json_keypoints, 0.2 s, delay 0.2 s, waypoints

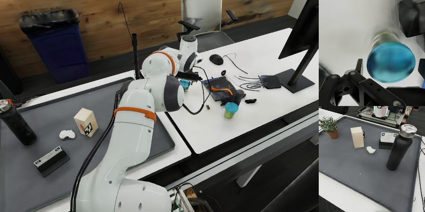R 599 -573 65, 13 -12 -98, 68 73 0, 85. Camera -203 -9 892, 61 -30 -73, -44 -90 0
{"arm": {"points": [583.5, -559.0, 183.4, 563.4, -611.8, 65.2, 634.9, -534.7, 65.3]}}

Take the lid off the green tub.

{"arm": {"points": [582.6, -558.5, 191.0, 580.2, -591.0, 72.8, 614.5, -554.4, 72.7]}}
